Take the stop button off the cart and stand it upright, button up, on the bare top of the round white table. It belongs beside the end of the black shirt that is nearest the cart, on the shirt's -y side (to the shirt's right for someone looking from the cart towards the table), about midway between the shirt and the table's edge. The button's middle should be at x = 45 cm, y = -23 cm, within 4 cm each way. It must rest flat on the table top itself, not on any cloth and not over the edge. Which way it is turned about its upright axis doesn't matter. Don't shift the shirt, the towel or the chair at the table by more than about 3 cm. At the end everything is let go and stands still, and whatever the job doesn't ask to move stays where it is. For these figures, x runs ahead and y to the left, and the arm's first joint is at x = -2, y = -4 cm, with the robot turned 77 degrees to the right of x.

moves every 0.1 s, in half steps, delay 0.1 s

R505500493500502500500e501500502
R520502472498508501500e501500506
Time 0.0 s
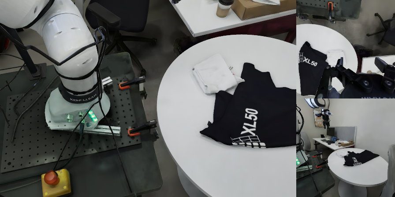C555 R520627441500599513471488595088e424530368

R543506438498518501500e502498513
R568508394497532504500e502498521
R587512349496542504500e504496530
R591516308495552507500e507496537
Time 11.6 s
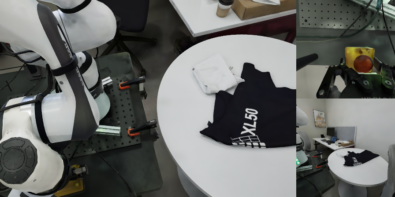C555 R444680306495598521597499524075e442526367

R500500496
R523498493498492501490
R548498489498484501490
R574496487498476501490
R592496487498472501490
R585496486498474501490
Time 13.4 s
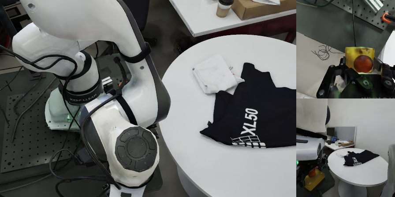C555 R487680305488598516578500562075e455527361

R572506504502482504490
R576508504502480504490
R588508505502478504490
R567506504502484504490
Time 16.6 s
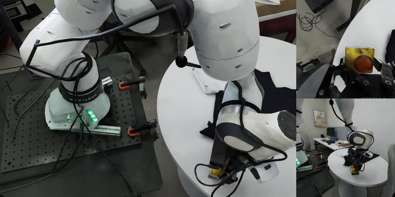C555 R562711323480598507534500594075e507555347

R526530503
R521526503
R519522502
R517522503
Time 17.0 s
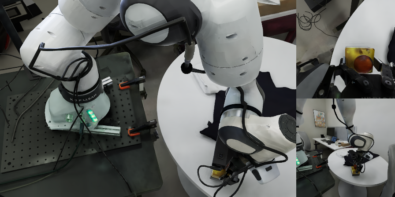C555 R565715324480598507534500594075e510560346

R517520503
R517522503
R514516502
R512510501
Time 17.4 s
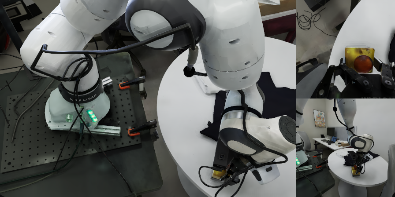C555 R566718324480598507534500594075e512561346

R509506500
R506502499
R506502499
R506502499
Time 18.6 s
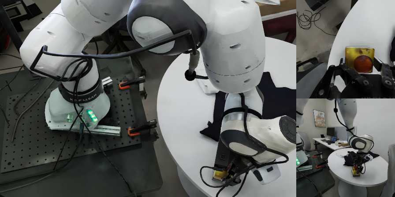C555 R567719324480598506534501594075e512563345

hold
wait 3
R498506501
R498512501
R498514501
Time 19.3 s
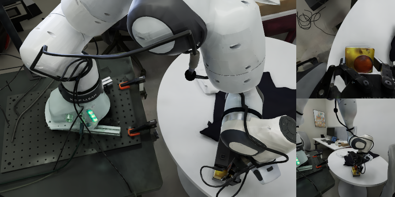C555 R567719324480598506534501594075e512563345

R500518500
R502520499
R501520497
R501520497
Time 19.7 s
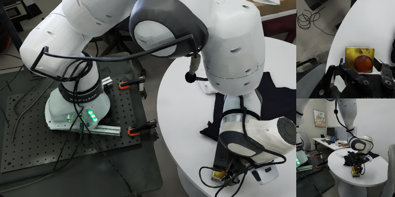C555 R567721325480598506534501594075e513564345

R501526497
R500500500
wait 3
R500500500500500500514
R500500500500500500513
R500500500500500500513
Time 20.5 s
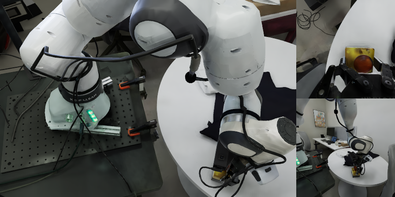C555 R567721325480598506534501594078e513564345

R498500501500500500507
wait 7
R496476502
R498450501
R496414502
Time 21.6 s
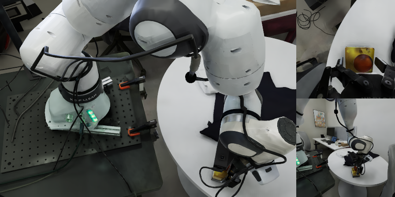C555 R567721324481598506534501594088e513563345

R495382503
R488372506
R484372508
R479408511
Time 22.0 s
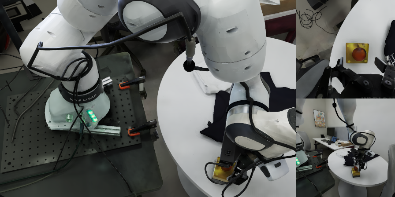C555 R570706323482598505534502594088e508556347

R479444511
R479472511504502504500
R480488510506502504500
R484492508506502504500
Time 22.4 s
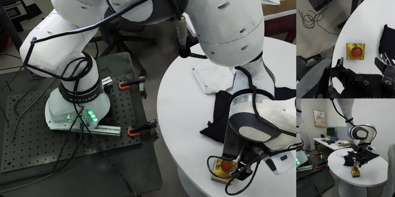C555 R569700324482598504534502594088e504551349

R488490508
R492490506
R496488504
R497490504
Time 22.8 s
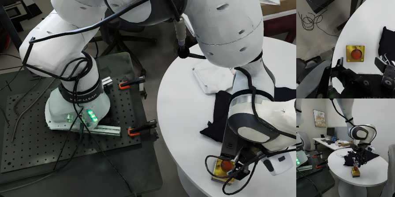C555 R567700324480598506535501594088e503551349

R499494503
hold
hold
hold
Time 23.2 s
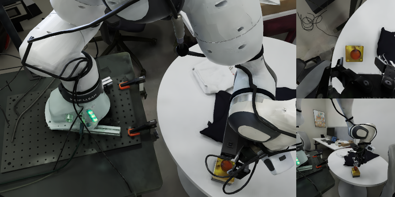C555 R567699325480598507535500594088e503550349

hold
hold
hold
hold
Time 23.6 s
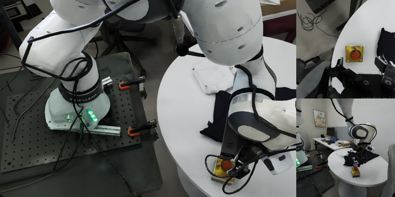C555 R567699325480598507534500594088e503550349

hold
hold
hold
hold
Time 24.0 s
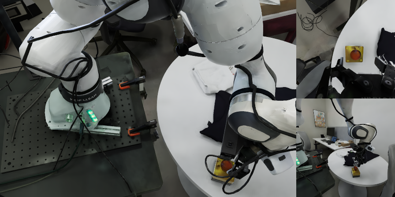C555 R567699325480598507534500594088e503550349

hold
hold
hold
hold
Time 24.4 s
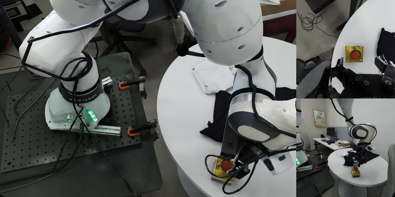C555 R567699325480598507534500594088e503550349

done
